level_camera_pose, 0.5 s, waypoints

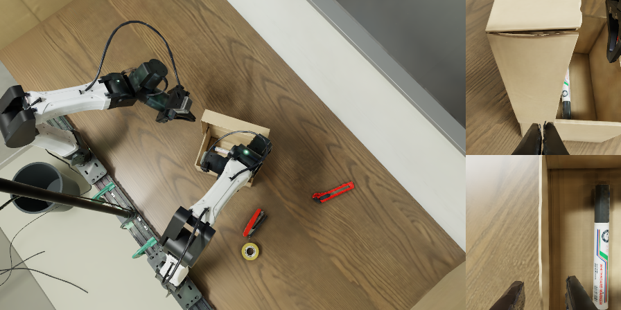R -25 1112 199, -33 94 9, 31 2 95, 23. L -123 1031 352, 78 55 -30, -30 -9 -95, 0. Camera 1225, 0 97 23, 100 0 0
R494778300467594509531502595023 L469758338578555470470491405000

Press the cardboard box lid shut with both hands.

R499758302467586539541476588019 L469755338577559475470498405000
